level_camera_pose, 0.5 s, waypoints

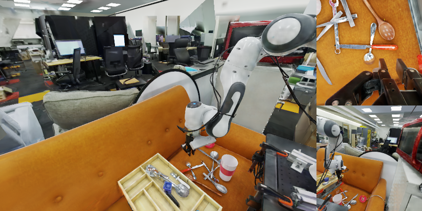R 187 646 545, 4 100 -2, -94 3 -33, 22. Camera 903, -1 49 87, 100 3 0
R547662386504600498406503467022

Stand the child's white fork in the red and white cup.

R523665356509599512427515433021
